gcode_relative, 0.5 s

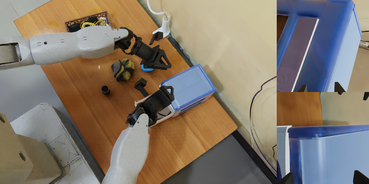R 610 -84 171, 76 24 -60, 64 -12 76, 56. L 676 2 175, 46 -74 -49, 26 -42 87, 25. Camera 376 -255 1089, 15 25 -96, 82 -58 -2

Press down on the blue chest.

T1 G91 G1 X0.0 Y0.0 Z0.0 A0.0 B0.0 C0.0 S57.7
T2 G91 G1 X0.5 Y-15.7 Z-6.8 A0.2 B0.0 C0.1 S25.6
